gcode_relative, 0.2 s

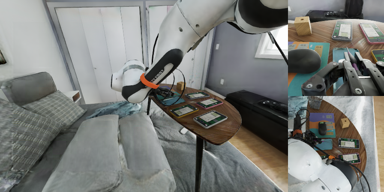R 555 149 57, 4 -93 -37, -100 -5 0, 18. Camera 38 468 327, 87 -26 -42, -31 -95 -5

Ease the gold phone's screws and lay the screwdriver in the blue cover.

G91 G1 X0.4 Y-4.1 Z-9.1 A0.0 B0.0 C0.0 S0.1
